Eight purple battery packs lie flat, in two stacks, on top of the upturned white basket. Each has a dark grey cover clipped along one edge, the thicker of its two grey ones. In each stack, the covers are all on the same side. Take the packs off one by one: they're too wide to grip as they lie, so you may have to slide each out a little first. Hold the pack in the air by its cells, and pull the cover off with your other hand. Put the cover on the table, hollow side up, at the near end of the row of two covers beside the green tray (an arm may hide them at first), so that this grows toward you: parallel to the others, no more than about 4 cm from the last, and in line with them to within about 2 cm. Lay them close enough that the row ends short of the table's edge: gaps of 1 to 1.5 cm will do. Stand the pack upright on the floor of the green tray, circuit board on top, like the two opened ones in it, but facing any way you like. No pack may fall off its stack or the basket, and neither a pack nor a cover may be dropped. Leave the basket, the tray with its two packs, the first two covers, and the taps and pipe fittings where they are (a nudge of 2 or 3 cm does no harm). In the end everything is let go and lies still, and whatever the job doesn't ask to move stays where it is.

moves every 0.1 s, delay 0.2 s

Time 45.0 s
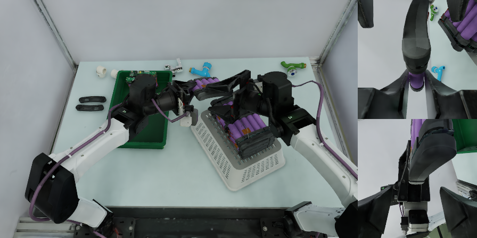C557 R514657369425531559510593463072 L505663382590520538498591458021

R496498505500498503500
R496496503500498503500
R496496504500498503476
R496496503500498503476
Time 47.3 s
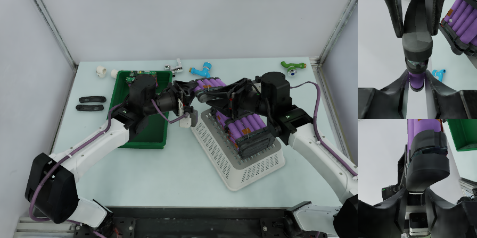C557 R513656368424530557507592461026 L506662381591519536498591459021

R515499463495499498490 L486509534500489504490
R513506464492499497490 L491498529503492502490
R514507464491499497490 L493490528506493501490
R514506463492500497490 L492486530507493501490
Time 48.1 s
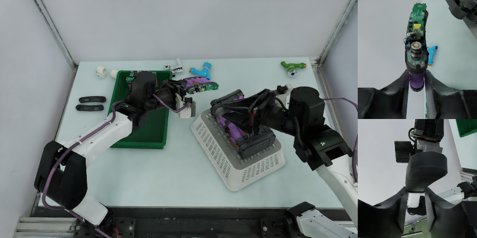C557 R523644348423526559506594467026 L497675395581531550497587451021

R483504506533488495490 L468501523478497482490
R476510512543484493490 L460505524469498476490
R472513513549482492490 L456509525464498473490
R469513513553480491490 L455513524461499472490
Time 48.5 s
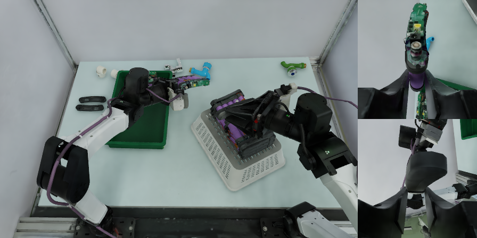C557 R522644347420515558511599489025 L486680403579532552510577438021

R468514510554479491490 L456516522459500471490
R469513507555479492490 L457518519458501470490
R470513506555478492490 L457518517458501470490
R470516506555478492490 L458518516459501471490
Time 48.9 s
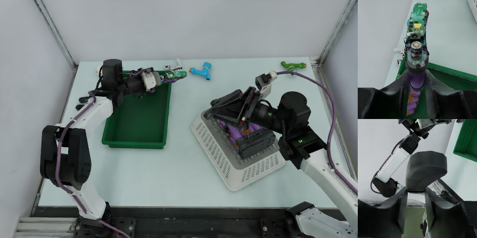C557 R515652354413504548519594527025 L469687412580532550531550419021

R470520507553478492490 L464513515467501475490
R471522507552478491490 L470508515474501479490
R472520509552478492490 L487501505483504485490
R473515511553478492490 L502494497489506488490
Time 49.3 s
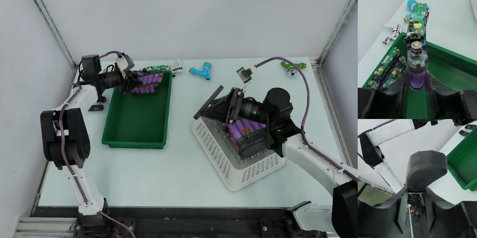C557 R507661359405495530518571568025 L451695422582530549547514413021

R474513513551478493490 L511490490493508490490
R475516514548478493490 L513488489495508491490
R478513513538482494490 L513489490496508492490
R481511511528487495490 L512489491496508493490
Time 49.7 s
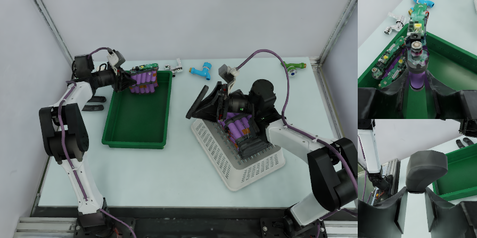C557 R499668366400496506504526597025 L446697425582530549550504413021

R486509503515492496490 L511490492497507494490
R490508497506495497490 L509493493498506495490
R493508494500496497490 L507499494498505496490
R493508494497497497490 L505503495498503498490
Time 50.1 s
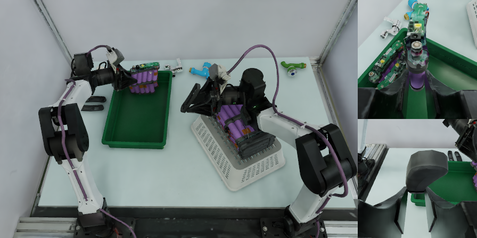C557 R496669371400498496496500600025 L448694424585527545547501412021

R493507495495498497490 L503504498
R493507495494498497490 L502502500
R494506496494499498490
R497505498495499498490
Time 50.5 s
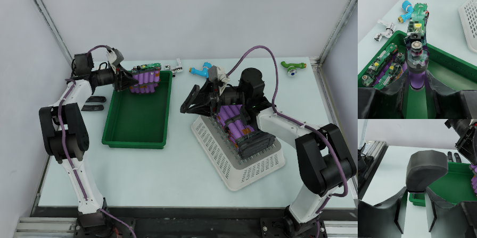C557 R496670370400499494494497600025 L449694423587526542544497410021

R499503500497500499490
hold
L498500501
hold
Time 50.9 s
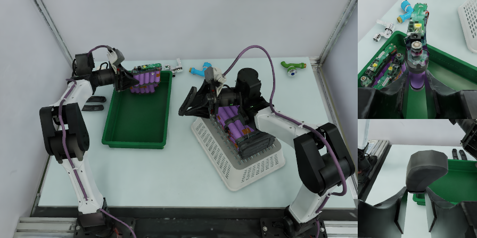C557 R494672369400501493493501600025 L449695422587526542544497410021

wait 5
L504497505504493500490
L510495509508486500490
L510513505507488500490
L509526500504492501490
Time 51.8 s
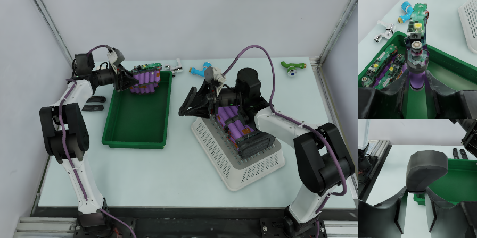C557 R494672369400501493493502600025 L450695423587525543545498411021

L502529503505495501490
L494535507505495501490
L493545507503495501490
L493556505499495501490
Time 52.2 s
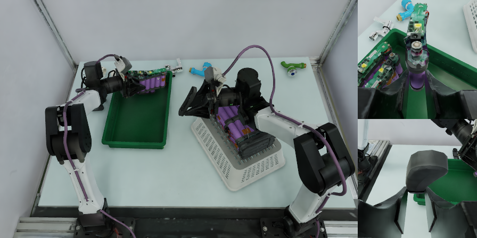C557 R494672369400501493493502600025 L454702422585523547548500412021

L493552501497495501490
L493542500497495501490
L493530501499495501490
L493524503501495501490
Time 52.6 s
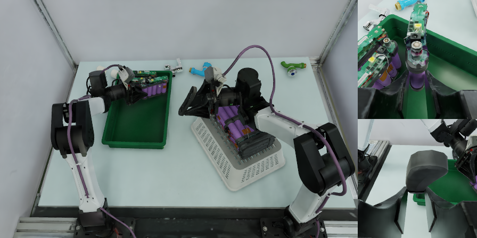C557 R494671369400501493493502600025 L454716422585524546548499412021

L493526502500495501490
L493530500498495501490
L493528498496495501490
L493524496495496501490
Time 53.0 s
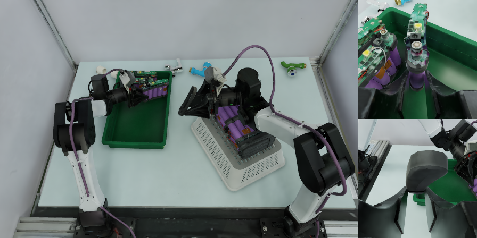C557 R494671369400501493493501600025 L454720423585523547548501412021

L493517496495495501514
L493515496495495501510
L493516496495495501510
L494519494493495501500
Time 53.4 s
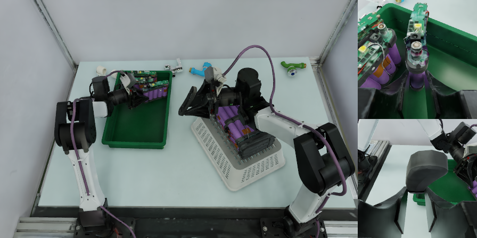C557 R494671369400501493493501600025 L454722424585522547548502412026

L494511491490496501500
L494502488487496501500
L492482485486496500500
L491459485486496501500
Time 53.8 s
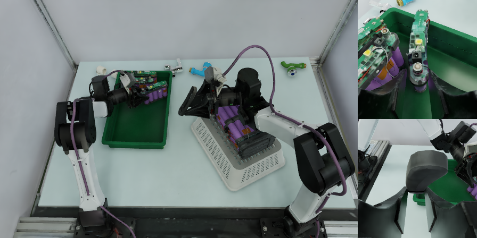C557 R494671369400501493493501600025 L454721424585522547548503412031

L489437487490496501500
L488426488491496501500
L498434475490499501540
L508448464487501501540
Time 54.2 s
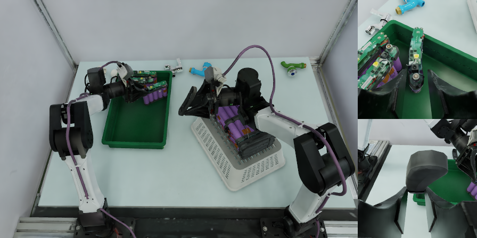C557 R494671369400501493493501600025 L454706422586523546548500412031

L520467451485503501537
L529475446484504502510
L537478442484506502507
L539480440484506503500
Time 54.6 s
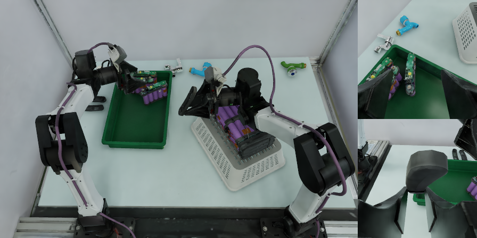C557 R494671369400501493493501600025 L456682416587522544545501411075

L537482441484506503500
L534482443483505504500
L534481446483504504500
L534478448484503505500
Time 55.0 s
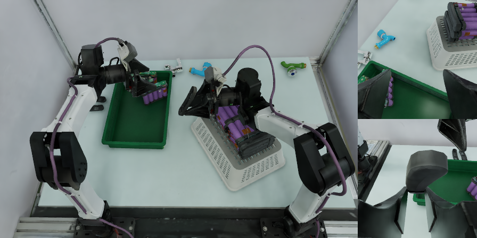C557 R494671369400501493493501600025 L470668399592523533534499406079

L533477448485503504500
L532477450485502504500
L526482460487501504500
L522488469488499505500
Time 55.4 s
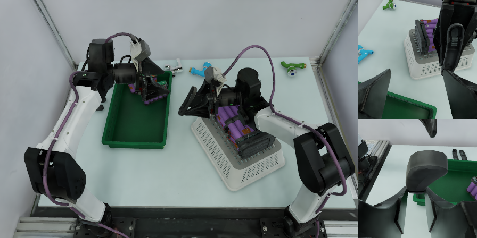C557 R494671369400501493493501600025 L483653383595523520521496402079

L518503488490495505500
L517516502492492505500
L516526509492491505500
L517530513493490505500
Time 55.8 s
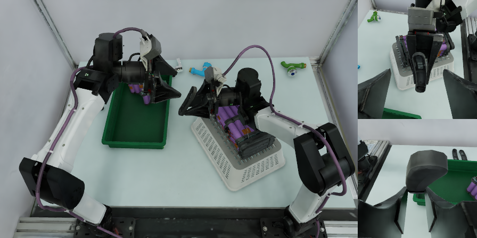C557 R494671369400501493493501600025 L493643372597521512513495401079

L518537513492491505500
L519542513491492506500
L513540507489495505500
L507538502487498505500
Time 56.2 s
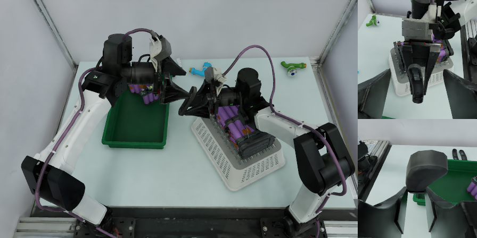C557 R494671369400501493493501600025 L499643371597520512513497401079

L502538504487497506500
L500537505487497506500
L500536506488496506500
L500536507488495506500
